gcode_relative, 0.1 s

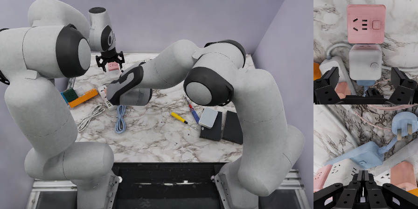R 478 239 91, 40 47 -79, -87 47 -16, 1. L 546 272 132, -6 -1 -100, 23 -97 -1, 74. Camera -165 49 949, 51 -1 -86, -1 -100 0

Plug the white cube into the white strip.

T1 G91 G1 X0.0 Y0.0 Z0.0 A0.0 B0.0 C0.0 S0.0
T2 G91 G1 X0.9 Y-0.1 Z0.2 A0.0 B0.0 C0.0 S73.5
